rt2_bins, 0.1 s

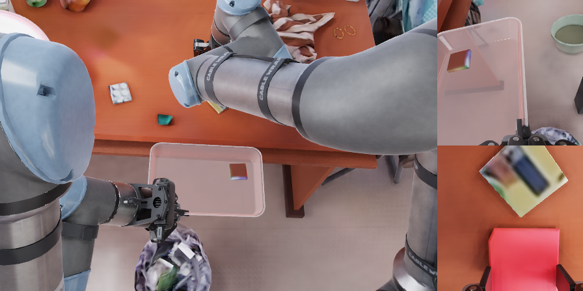R 649 -136 20, 25 -2 -97, 4 100 -1, 67. L 281 -41 -16, 14 -66 -74, -97 4 -22, 3. Camera -8 3 869, 45 -13 -88, -5 -99 12

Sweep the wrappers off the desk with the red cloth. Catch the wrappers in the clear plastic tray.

0 112 129 128 128 128 128 178 128 128 128 128 128 128 255
